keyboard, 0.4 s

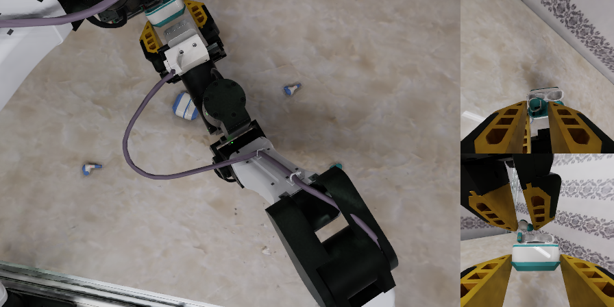R -92 614 360, -46 -16 87, 88 -21 43, 59. L -127 574 377, 9 86 50, 90 -29 33, 23. Camera 769, 0 97 23, 100 0 0

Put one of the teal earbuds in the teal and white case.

R> x40 L> d2 f2 s2 x3
